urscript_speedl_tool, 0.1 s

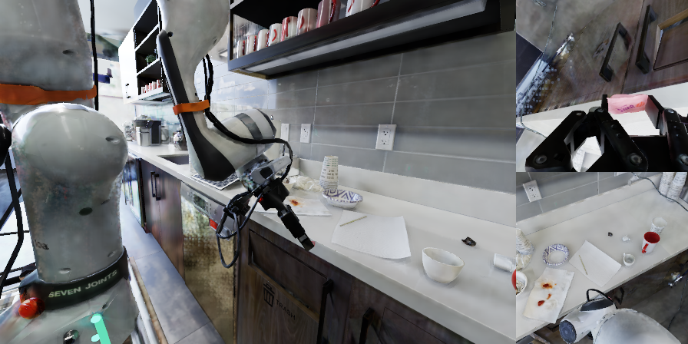R 123 263 450, 61 75 -26, 8 27 96, 48. Camera 289, 1 21 98, 100 -3 0

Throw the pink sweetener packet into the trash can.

speedl(in_tool([0.102, 0.082, 0.012, -0.18, -0.23, -0.44]), a=5)
rq_move(230)
